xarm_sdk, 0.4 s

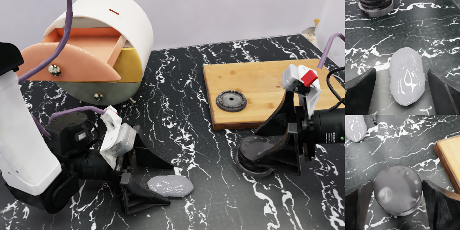R 245 -172 61, 36 88 -31, 92 -39 -2, 69. L 216 18 17, -15 -98 -10, -99 15 1, 74. Camera -49 4 433, 73 -3 -68, -10 -99 -6
right.set_servo_cartesian([244.9, -171.8, 60.6, -176.7, -71.7, 64.1])
right.set_gripper_position(660)
left.set_servo_cartesian([216.5, 18.1, 16.8, 175.0, -84.3, -93.8])
left.set_gripper_position(710)

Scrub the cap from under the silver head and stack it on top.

right.set_servo_cartesian([245.2, -171.8, 60.9, -176.6, -71.8, 63.9])
right.set_gripper_position(530)
left.set_servo_cartesian([209.5, 20.6, 20.3, 169.4, -84.3, -89.8])
left.set_gripper_position(711)
